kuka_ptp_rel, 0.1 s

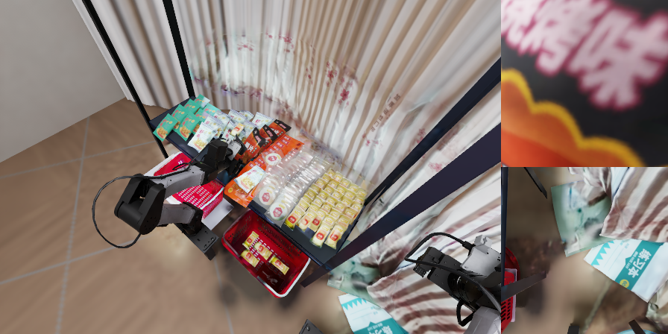R joints -13 78 98 -85 -6 -11, 275 -354 306, 45 1 -89, -1 -100 -1, 94. L joints 10 62 25 3 -5 11, 323 378 120, 80 22 -56, 12 -97 -21, 77. Camera -85 -67 867, 45 38 -81, 65 -76 0

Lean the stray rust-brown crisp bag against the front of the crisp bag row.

L: PTP_REL {A1 0.19, A2 3.07, A3 1.03, A4 0.15, A5 0.06, A6 0.01}
L: GRIP(74.8)
